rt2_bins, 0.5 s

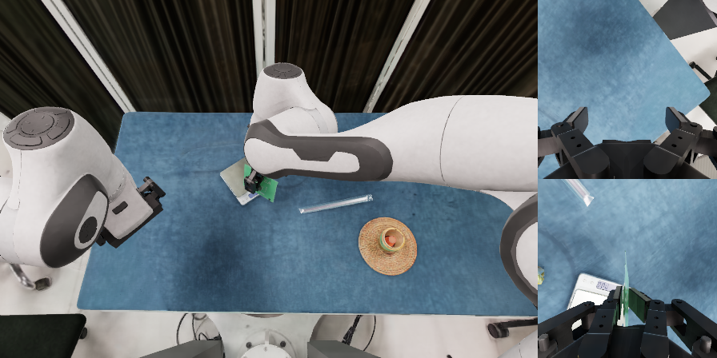R 482 2 104, -28 16 -95, -80 50 32, 10. L 347 241 230, -5 5 -100, -72 69 7, 85. Camera 174 -29 843, 40 1 -92, 0 -100 -1

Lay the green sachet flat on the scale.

0 164 154 118 138 141 131 255 128 128 128 128 128 128 1
